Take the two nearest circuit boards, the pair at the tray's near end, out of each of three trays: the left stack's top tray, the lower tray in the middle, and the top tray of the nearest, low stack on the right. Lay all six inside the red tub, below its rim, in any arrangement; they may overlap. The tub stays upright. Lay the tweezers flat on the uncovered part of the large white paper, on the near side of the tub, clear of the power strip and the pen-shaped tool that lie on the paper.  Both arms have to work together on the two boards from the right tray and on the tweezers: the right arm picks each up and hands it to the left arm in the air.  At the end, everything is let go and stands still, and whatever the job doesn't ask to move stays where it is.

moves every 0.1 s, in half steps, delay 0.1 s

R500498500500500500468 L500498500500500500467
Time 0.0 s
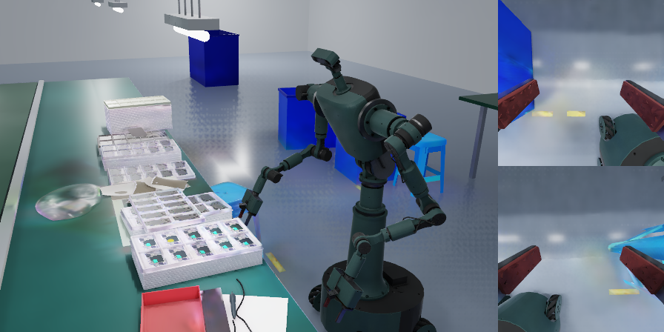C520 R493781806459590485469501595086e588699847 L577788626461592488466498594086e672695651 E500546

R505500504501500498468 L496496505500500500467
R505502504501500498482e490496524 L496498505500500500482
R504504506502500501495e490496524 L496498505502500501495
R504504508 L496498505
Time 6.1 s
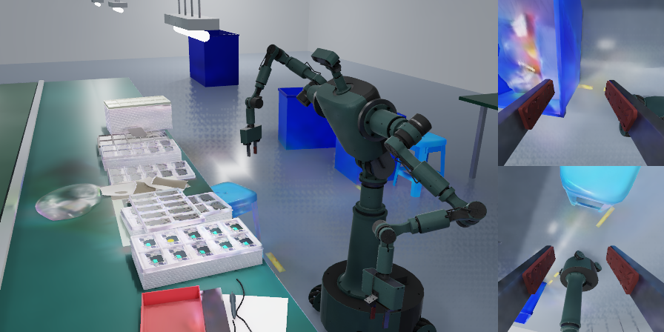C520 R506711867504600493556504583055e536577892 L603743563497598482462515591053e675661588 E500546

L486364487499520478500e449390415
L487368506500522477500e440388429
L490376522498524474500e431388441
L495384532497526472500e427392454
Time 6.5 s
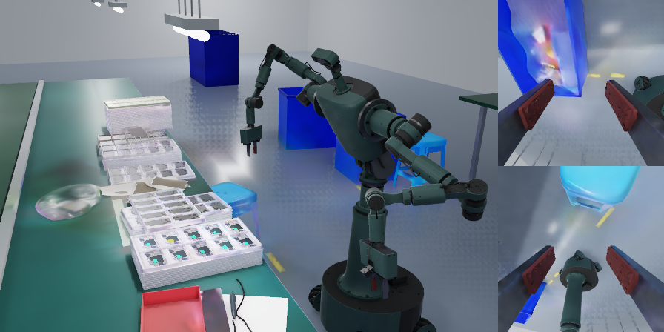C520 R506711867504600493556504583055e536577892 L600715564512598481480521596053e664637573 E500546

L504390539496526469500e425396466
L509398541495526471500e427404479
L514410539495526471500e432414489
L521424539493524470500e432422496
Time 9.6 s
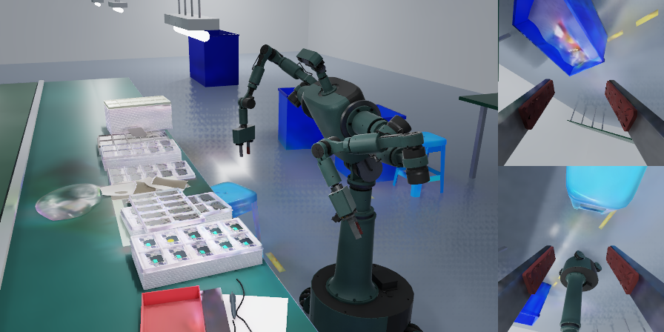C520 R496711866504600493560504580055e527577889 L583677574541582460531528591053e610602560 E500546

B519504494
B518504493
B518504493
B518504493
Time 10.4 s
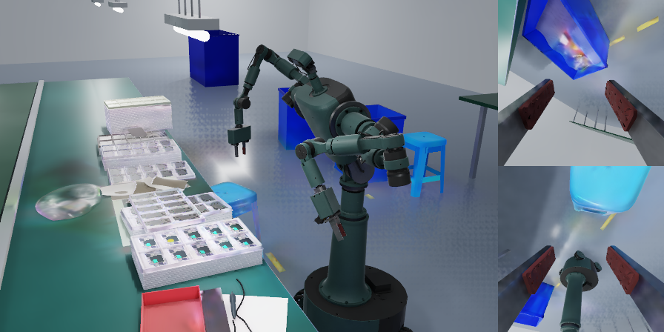C520 R489711865504600492562504578055e522577887 L569677571540582459533528590053e596602557 E500546

B518504493
B518504493
B518504493
B518504494
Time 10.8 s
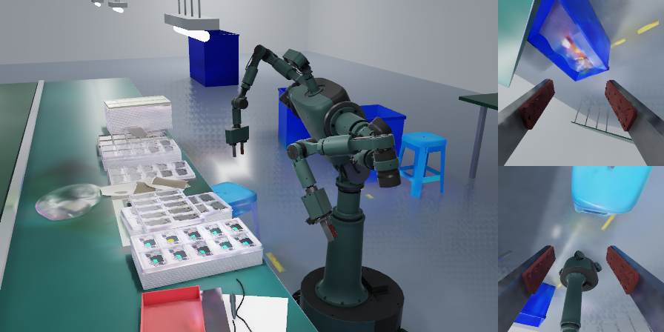C520 R487711865504600492563504577055e519577886 L562677570539582459535528589053e589602555 E500546

B518504494
B518504494
B518504494
B518504493
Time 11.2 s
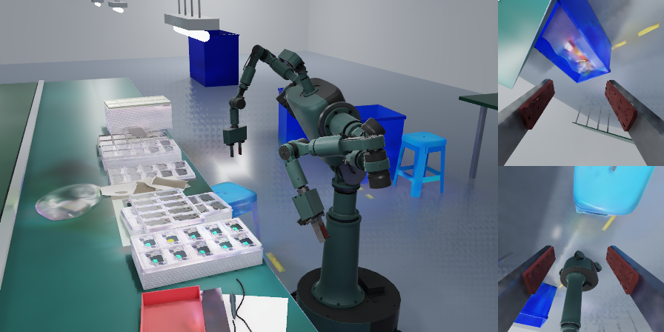C520 R484711864504600492564504577055e516577886 L555677568539582458536528589053e582602553 E500546

B518505493
B518505493
B518504493
B518504493
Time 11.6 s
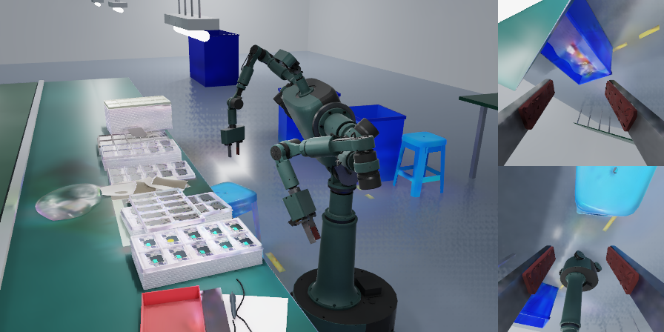C520 R481711864504600492565504576055e514577885 L548677567538582458537528588053e575602552 E500546

B518504494
B518504494
B518504493
B518504493
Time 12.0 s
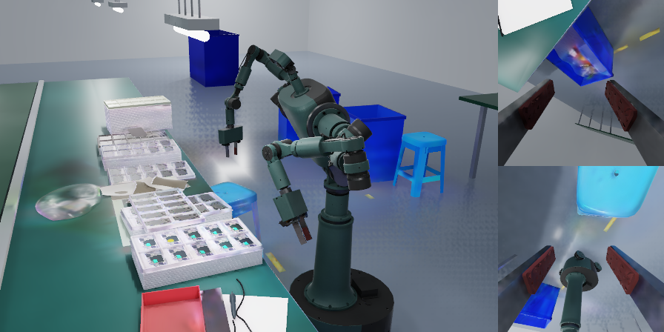C520 R478711864503600492566504575055e511577884 L541677566537582457538528588053e567602550 E500546

B518504493
B518504493
B518504494
B518504494
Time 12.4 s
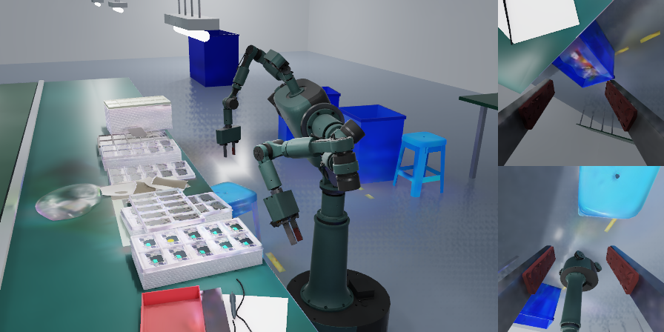C520 R475711864503600492567504574055e508577884 L534677565537582457539528587053e560602549 E500546

B518504494
B518505493
B518505493
B518505493
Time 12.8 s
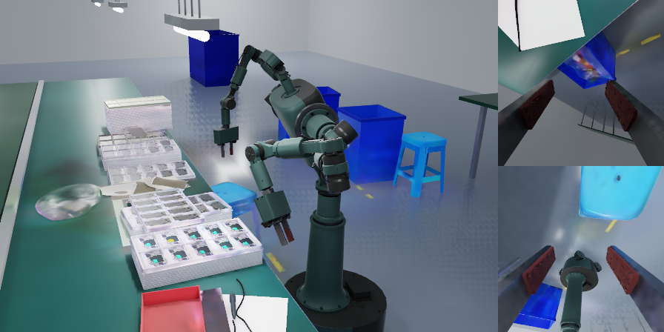C520 R472711864503600492568504573055e506577883 L527677564536582456540528587053e553602548 E500546

B519504493
B519504494
B518504494
B518504494
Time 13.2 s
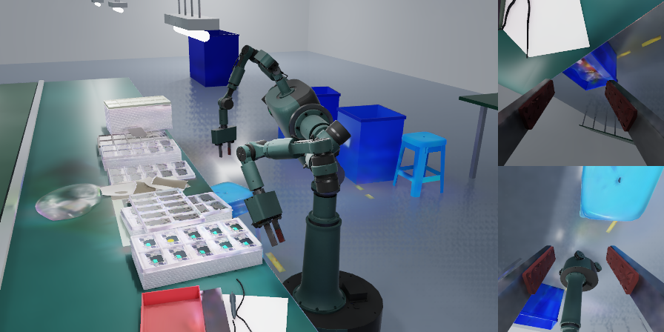C520 R469711863503600492569504572055e503577882 L520677563536582456542528586053e546602546 E500546

B518504493
B518504493
B513503495
B508502497
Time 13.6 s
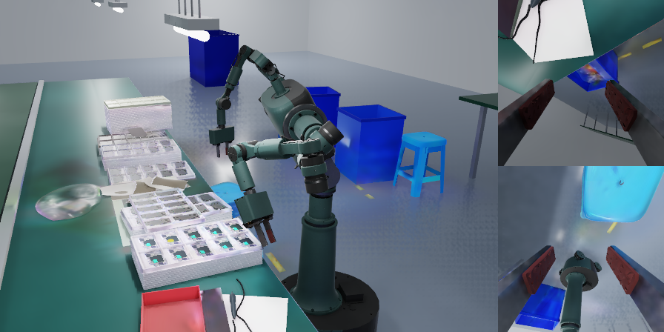C520 R466711863503600492570504571055e500577882 L513677562535582455543528586053e540602546 E500546

hold
hold
hold
hold
E555581
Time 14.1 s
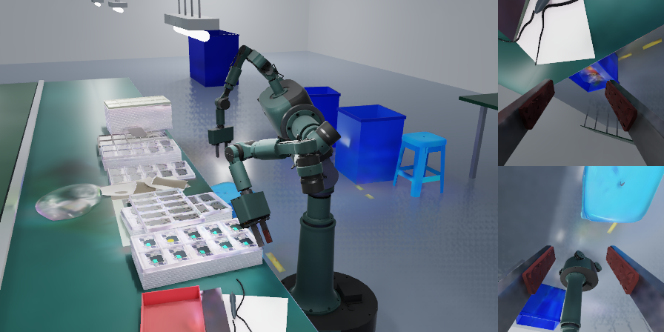C520 R465711863503600492570504571055e500577882 L512677562535582455543528586053e538602545 E503550

E555581
E519534
hold
hold
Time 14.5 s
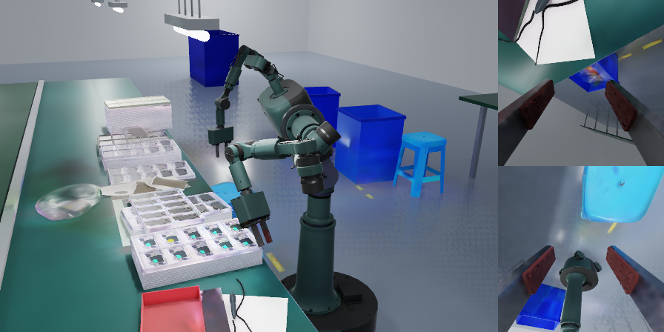C520 R465711863503600492570504571055e500577882 L512677562535582455543528586053e537602545 E511562

hold
L497504503502502501500e498502499
L490510511506508500500e496506501
L479518525512516502500e491512501
L473528539515522505500e489518503
